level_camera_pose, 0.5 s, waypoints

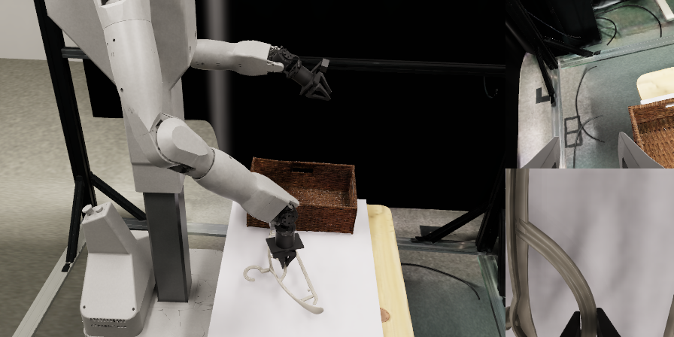R 98 1206 1238, 1 100 0, 97 -1 23, 10. L 267 890 1768, 80 59 -8, -24 21 -95, 37. Base. Camera 1277, 0 56 83, 100 0 0
R524802560501600500597499523010 L567723692580559492476521405037 B500500500

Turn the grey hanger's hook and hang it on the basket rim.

R523770568481597512598519497000 L546724668575559471438548438038
